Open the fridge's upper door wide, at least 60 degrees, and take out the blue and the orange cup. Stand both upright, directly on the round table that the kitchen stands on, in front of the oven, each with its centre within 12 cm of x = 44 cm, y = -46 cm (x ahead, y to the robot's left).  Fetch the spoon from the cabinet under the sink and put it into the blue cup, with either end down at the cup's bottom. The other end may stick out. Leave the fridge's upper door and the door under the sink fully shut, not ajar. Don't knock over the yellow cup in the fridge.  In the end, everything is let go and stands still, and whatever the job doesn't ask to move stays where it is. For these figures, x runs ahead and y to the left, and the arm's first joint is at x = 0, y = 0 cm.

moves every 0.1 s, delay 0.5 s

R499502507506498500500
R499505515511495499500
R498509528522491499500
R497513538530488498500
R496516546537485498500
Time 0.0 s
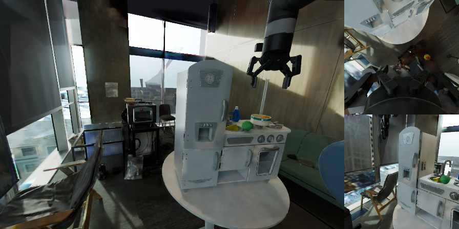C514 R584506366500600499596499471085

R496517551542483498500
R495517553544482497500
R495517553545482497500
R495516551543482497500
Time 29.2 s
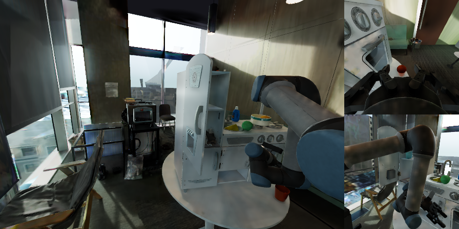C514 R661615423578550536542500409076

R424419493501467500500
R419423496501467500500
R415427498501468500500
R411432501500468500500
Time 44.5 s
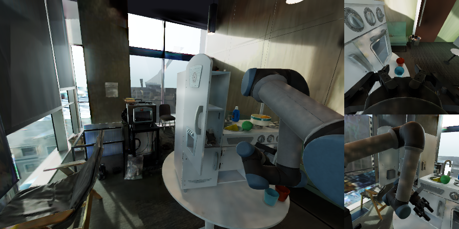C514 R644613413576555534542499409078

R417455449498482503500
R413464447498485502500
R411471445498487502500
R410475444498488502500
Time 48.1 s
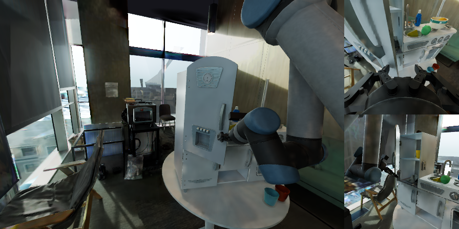C514 R573568396512558581599501485078

R521502563502487500500
R517502563502487500500
R513502562502487500500
R509502558502488500500
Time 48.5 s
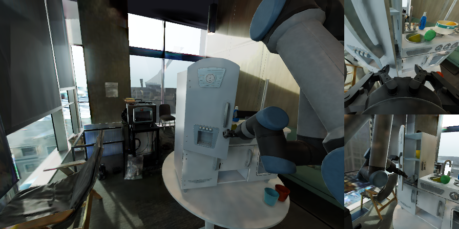C514 R582568409503557582600500496078

R506502554502489500500
R503502545501491500500
R502502538501492500500
R500502529500494500500
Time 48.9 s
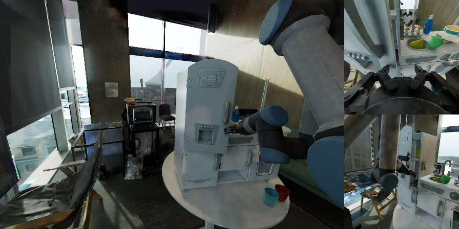C514 R587568424494555583600500507078

R500503523500495500500
R499503518500496500500
R499503515
R499503510
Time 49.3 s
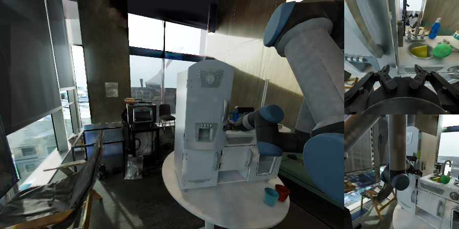C514 R588568437486553584599500516078

R500503507
R500503504
R500503502
R500503502
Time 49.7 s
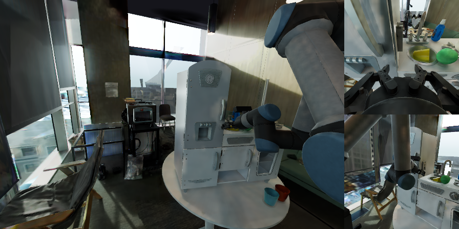C514 R588568443483553583598500520078

R501503501
R501503501
R501502501
hold
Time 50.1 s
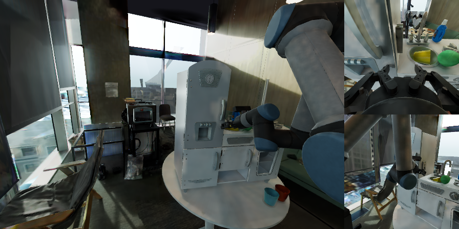C514 R588568444482553583598500521078

hold
hold
R501500494500500500472
R502500488500500500472
R505500473500500500472
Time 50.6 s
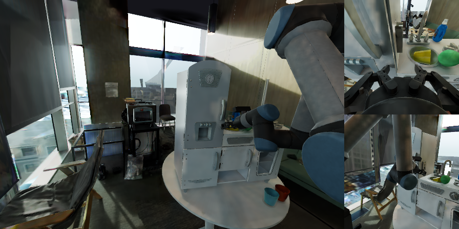C514 R588569445482553583598500522078

R507500460
R521510454499501500479
R534519453499502500494
R549532463498503500500
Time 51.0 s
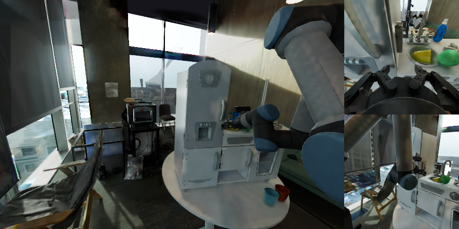C514 R588569445482553583598500522078

R560543473497504500500
R568551482496504499500
R572556487495504499500
R574558490495505499500
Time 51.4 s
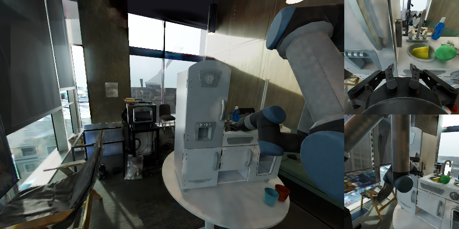C514 R591570437482553583598500521050

R575559492495505499500
R573557493495505500500
R571556494496505500500
R561547494496504500500
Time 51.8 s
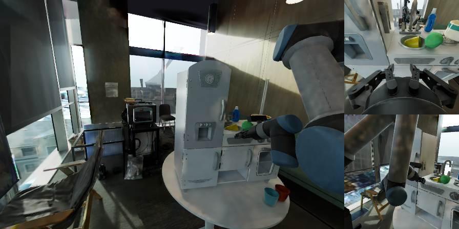C514 R605579430485555582598500518050

R550540495497503500500
R534527496
R521516498
R511509499
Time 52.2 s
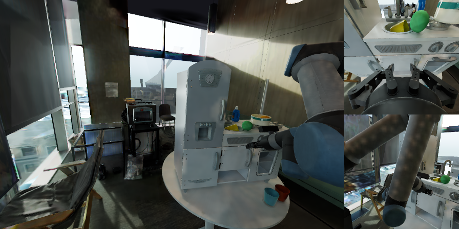C514 R623594428488559580599500514050

R504504499
hold
hold
hold
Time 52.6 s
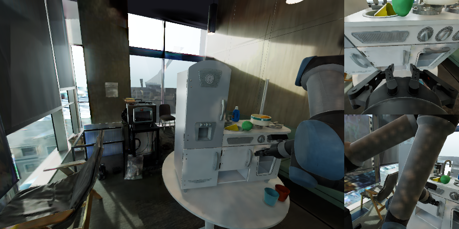C514 R636604427491561579599500511050

hold
hold
R499506507499500500486
R498514515498501500486
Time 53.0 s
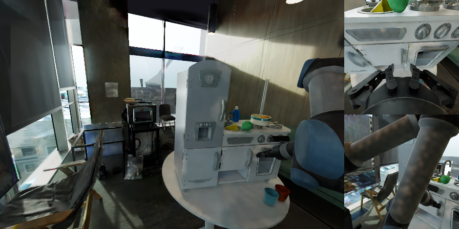C514 R638605427491561578599500511050

R496525526496502499486
R495535536495503499490
R495540541495503499492
R495542544495503499500
R495539542496502500500
R495536539497502500500
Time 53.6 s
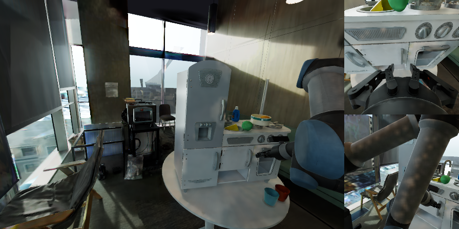C514 R638607428491562578599500511047

R496531534
R497527530
R498519521
R498513514
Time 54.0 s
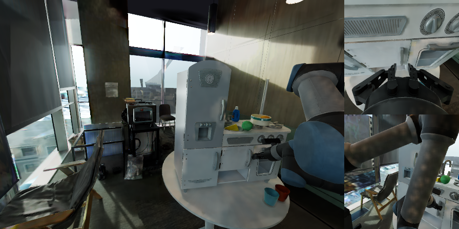C514 R636615437493565576600500509036

R499507508
R499504504
R499502502
hold
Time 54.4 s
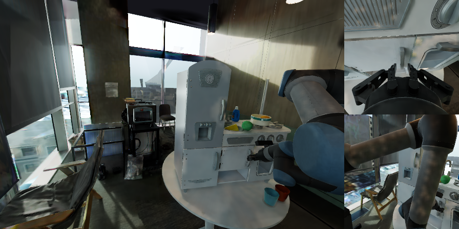C514 R636623446494567574600500508036

hold
hold
R500500500500500500464
R500500500500500500464
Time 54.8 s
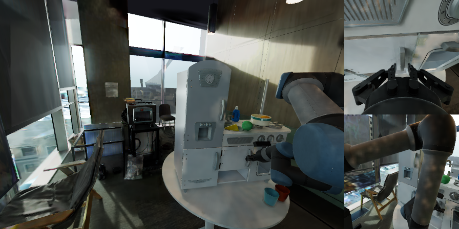C514 R635625448494567574600500508036

R501500500500500500464
hold
R501500500500500500471
R500500500500500500486
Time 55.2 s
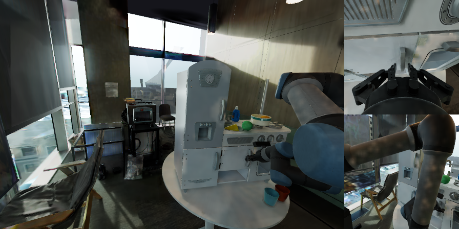C514 R635626449494567574600500507036

R501498499500499500487
R501498499500499500487
R502498499500499500487
R501499499
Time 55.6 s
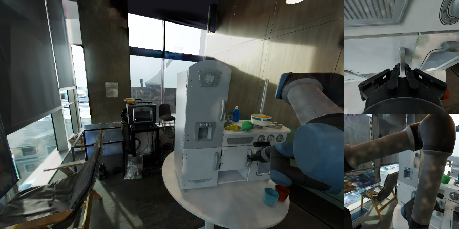C514 R635626449495567574600500507014

R501499499
R501498499
R502498499
R501499499
R501499499
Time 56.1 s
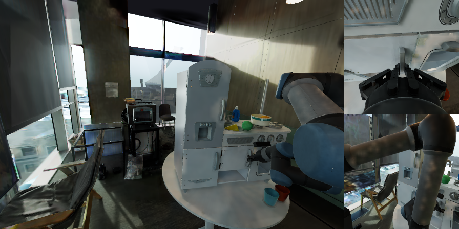C514 R635626449494567574600500508013

R501499500
R501499501
R501499501
R501499501
R501499501
R501499501
R501499501
R501499501
R501499501
R501499501
hold
R501498490500505500490
R502498478500509499490
R500498466500513499490
R499498457500516499490
R496497452501518499490
R493497450501519499490
R490497449501520499490
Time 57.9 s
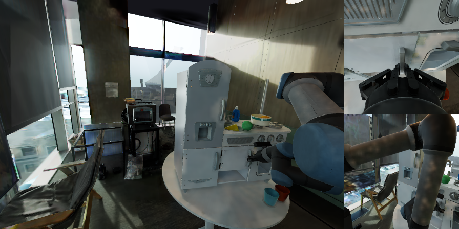C514 R636626447494567574600501507013

R487497449501520499490
R484497450501520499490
R481497450501520499490
R478497452502520499490
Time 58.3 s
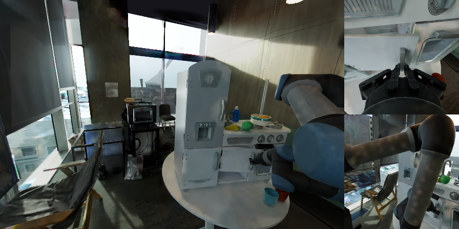C514 R635626438503568573600500495012

R475497453502520499490
R473496456502520499490
R471496458501519499490
R468496461501519499490
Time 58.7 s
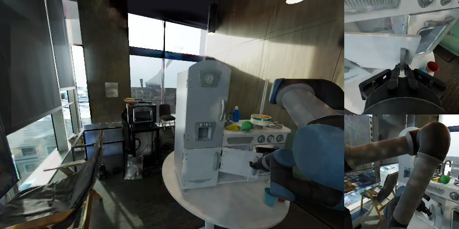C514 R632626426515568572598500479012

R467496463501519499490
R465497466501518499490
R464497468501518499490
R463497470501517499490
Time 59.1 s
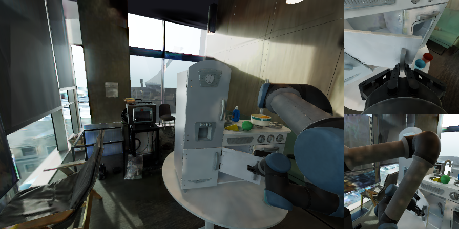C514 R625626415526568569593500464013

R461497473501517499490
R460497475501517499490
R459496477500517499490
R458497480500517499490
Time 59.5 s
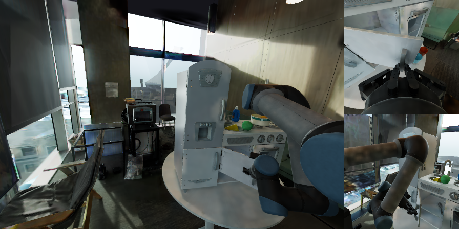C514 R617626407537568564587500450014

R458497482500517498490
R457497485500517498490
R456497487501517498490
R458498490501516498490
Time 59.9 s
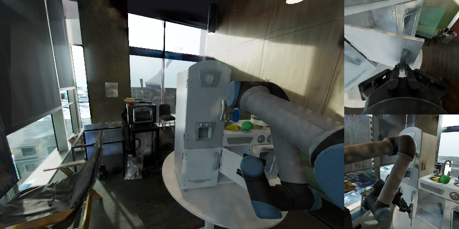C514 R608626400545568558579500438014

R459499493501515499490
R469499495500511499490
R479499496500507499490
R487499497500503499490
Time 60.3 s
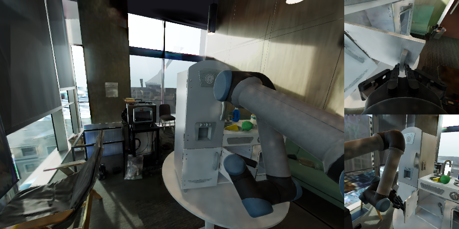C514 R598626396553568551569500428015

R493499498
R496499498
R498499498
R498499498
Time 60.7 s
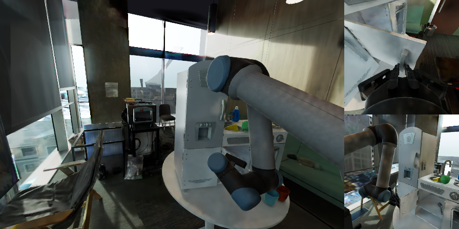C514 R589626395560567544559500419015

R499499498
R499499498
R499499498
R499499498
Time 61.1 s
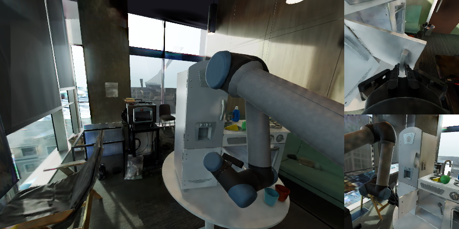C514 R587626395561567542557500418015

R499499498
R499499498
R499499498
R499499498
R499499498500500499514
R499499498500500499509
R499499498500500499509
R499499498500500499509
R499499498500499499509
R499500498
R499501498
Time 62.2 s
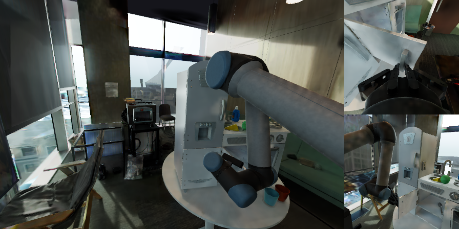C514 R587626395561567542557500418015

R499501498
R499501498
R499502498
R500502498
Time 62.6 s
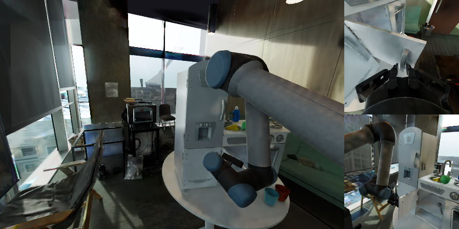C514 R587625395561567542557500418024

R500502499
hold
R493492495
R485483489
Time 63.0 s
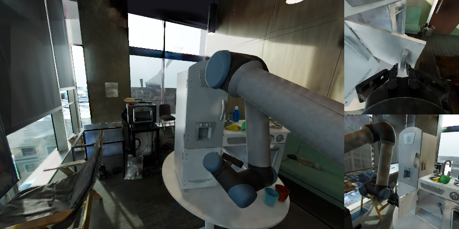C514 R586625395561567543558500418024

R482460486500495500500
R481440484500490500500
R490422488500481500500
R498410491500474500500
R515417501501469500500
R528426509502466500500
